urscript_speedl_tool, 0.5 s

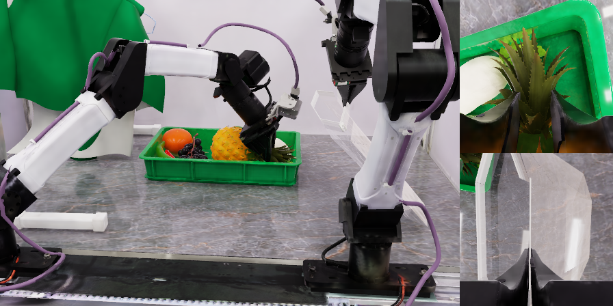R 225 254 1000, 5 72 70, 99 -10 2, 1. L 93 421 1150, 64 77 3, -33 30 -90, 26. Camera 489, 0 35 94, 100 0 0

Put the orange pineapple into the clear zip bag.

speedl(in_tool([0.000, 0.000, 0.000, 0.00, 0.00, 0.00]), a=5) # right
rq_move(255) # right
speedl(in_tool([0.106, -0.014, -0.115, 0.34, 0.38, -0.43]), a=5) # left
rq_move(255) # left
